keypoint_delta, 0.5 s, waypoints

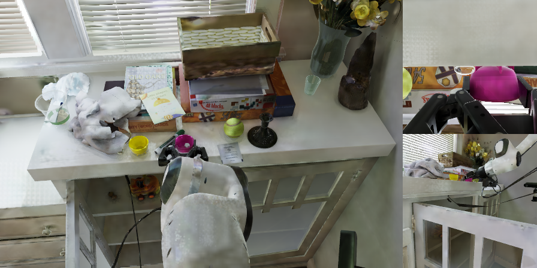R -51 731 616, -1 28 96, -100 0 -1, 58. Camera 757, 0 74 67, 100 0 0

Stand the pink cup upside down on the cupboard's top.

R477451503482514489565532490
